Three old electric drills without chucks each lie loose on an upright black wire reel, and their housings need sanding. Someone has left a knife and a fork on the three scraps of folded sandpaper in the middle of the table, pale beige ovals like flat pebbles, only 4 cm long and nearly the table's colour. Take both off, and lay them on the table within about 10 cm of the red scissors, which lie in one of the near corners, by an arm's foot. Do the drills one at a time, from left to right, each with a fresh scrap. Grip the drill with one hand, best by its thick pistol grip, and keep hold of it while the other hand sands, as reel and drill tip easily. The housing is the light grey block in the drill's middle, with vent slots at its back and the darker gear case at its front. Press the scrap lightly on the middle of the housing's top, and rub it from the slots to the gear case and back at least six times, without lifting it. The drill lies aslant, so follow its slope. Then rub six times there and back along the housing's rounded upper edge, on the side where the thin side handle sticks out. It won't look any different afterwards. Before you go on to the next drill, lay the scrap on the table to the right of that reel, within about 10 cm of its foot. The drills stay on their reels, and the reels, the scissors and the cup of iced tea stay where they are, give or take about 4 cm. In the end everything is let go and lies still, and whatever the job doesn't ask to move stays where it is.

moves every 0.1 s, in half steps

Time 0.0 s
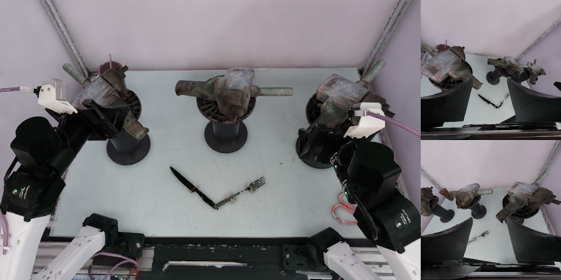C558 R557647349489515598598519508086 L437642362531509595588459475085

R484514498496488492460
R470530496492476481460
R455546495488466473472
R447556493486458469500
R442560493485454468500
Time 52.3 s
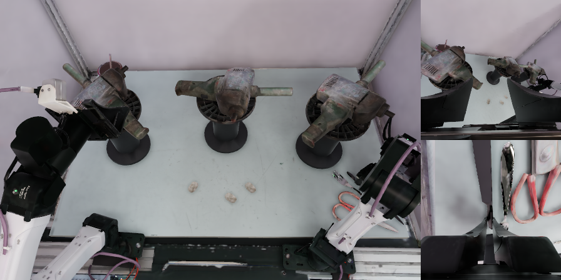C558 R615741351505600494415501448015 L437642362531509595588459475080

R497498500500502500516 L500500500500500500460
R497498500500500500515 L500500500500500500472
hold
hold
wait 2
R498484496 L516524502499504504500
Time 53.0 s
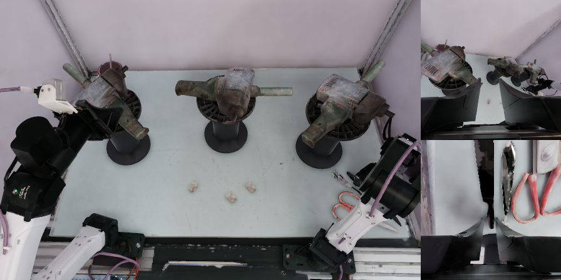C558 R615741352505600494415501448030 L437642362531509595588459475046

R497468495 L529550505498510509500
R496452499504496501500 L543572506497514510500
R496438502510492497500 L542578508497512513500
R493422505521486493500 L541568507500510513500
R491414505527478491500 L541560507503510510500
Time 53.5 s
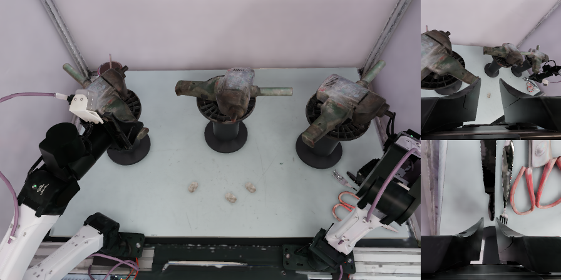C558 R615733353507600500416506446030 L447657361542518589587464466046

R489408501534472489500 L535556507503508510500
R484410495537468486500 L531552509503506510500
R476418489535466484500 L529546508504506508500
R470426489535464482500 L527542508504504508500
R469430494533462478500 L524542509504504508500
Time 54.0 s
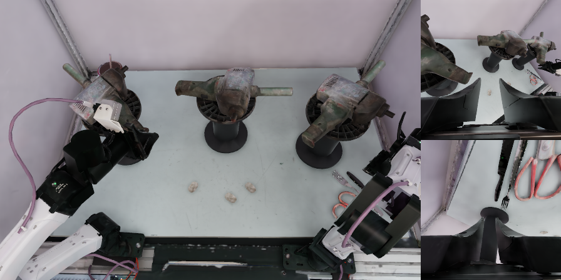C558 R613715353516595525427529438030 L454668361548522585586468460046

R469434494533460475500 L523542510504502508500
R471436498532460472500 L521544512503502510500
R472436501532458469500 L521546512503502510500
R471438505530458468500 L520544510503502510500
R469438506529458467500 L519544508503502510500
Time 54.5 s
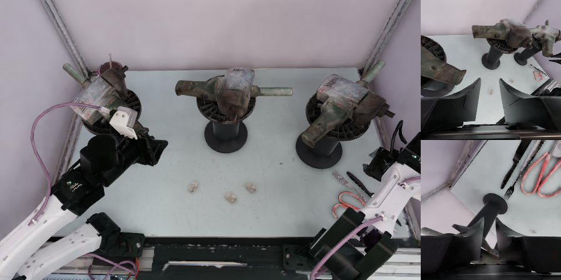C558 R608702352523586545445549433030 L458676361550525583586472457046

R467438510527456465500 L519544508503502510500
R466438511528456464500 L519546508503502510500
R459438516526454464500 L518550506503500510500
R457438519524454463500 L519552505503500510500
R451438527523450462500 L519552505503500510500
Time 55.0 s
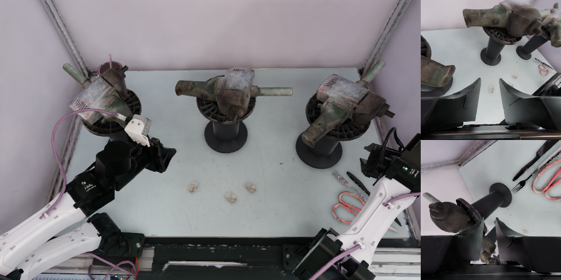C558 R601689353525573563473568432030 L463687361552530580585477453046

R451432533521450461500 L519550505504500511500
R452426538521450458500 L518552506504498511500
R451418543521450458500 L520552503504500511500
R451416546520450455500 L520552503504500511500
R451418546519452454500 L520552503504500511500
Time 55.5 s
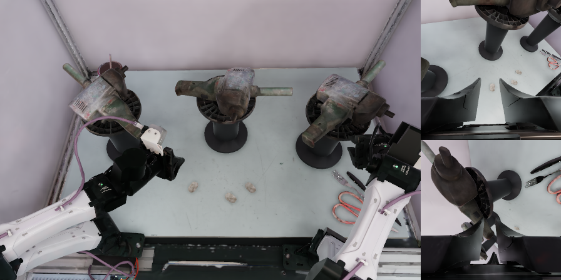C558 R589679358516564575506575434030 L468699360552535578585483451046

R450424547519454454500 L520550503504500511500
R450428550517456452500 L522550502504500511500
R452434551517460452500 L520548500504500511500
R452434554518462451500 L518548499505500509500
R452434554521464451500 L514546498505500509500
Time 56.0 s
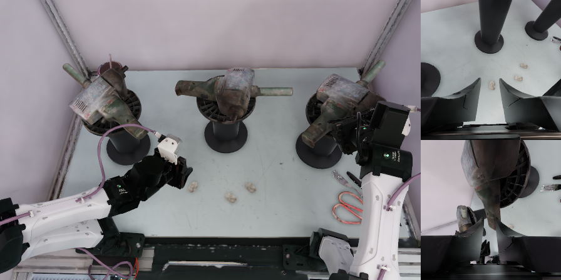C558 R575670366504559581541573445030 L473711358551542575585490448046

R451432556524466450500 L512544497505500509500
R451434556528466451500 L512536497505500507500
R450432557530468452500 L511536499505500507500
R449432559533468452500 L507536498504500508500
R446430559536468452500 L505534497504498508500
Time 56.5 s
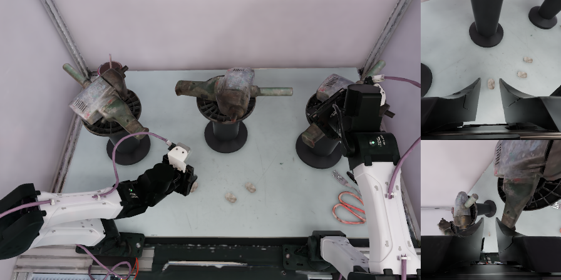C558 R562664373496553585569563464030 L476720356551546573583495445046

R444430558540470453500 L502530497505498507500
R445432556542472454500 L501528496505498507500
R445430556543472455500 L496526499505498507500
R445428556545474456500 L496522499503498505500
R445426556547474456500 L494518501505498504500
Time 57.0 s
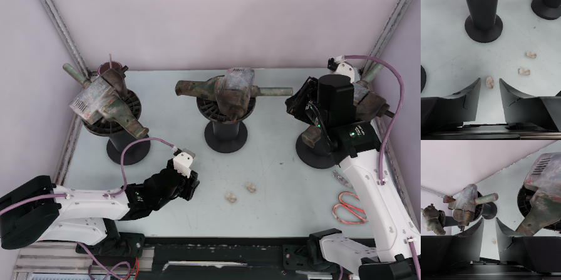C558 R550660380489545589587548487030 L477724355550548572583498444046

R442426554549474457500 L493516499
R441424553551476458500 L493516499
R439424551551476458500 L493514499505498504500
R439424549549478460500 L493512502
R447426545546480465500 L493510502
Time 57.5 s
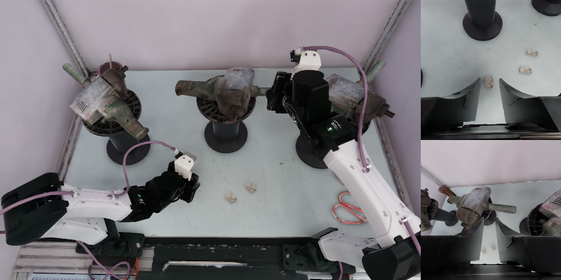C558 R535655387479533592596523514030 L477727354551547572582499443046

R457428538541484471500 L490510503
R464432533537488479500 L490510503
R469436526534490483500 L490508503
R470440522530492488500 L490508503
R474444520526494490500 L489508501
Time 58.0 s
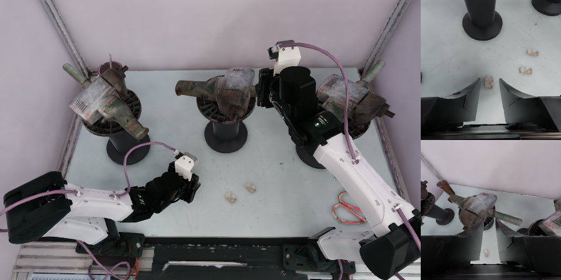C558 R528652390474527593597507525030 L477728354551547572582499443046

R478446518526494493500 L489508501502496504500
R478448518525494494500 L489508501501496506500
R479450517522494495500 L489508501501496506500
R476452517522494495500 L489510501501496506500
R480452515520496498500 L490510500
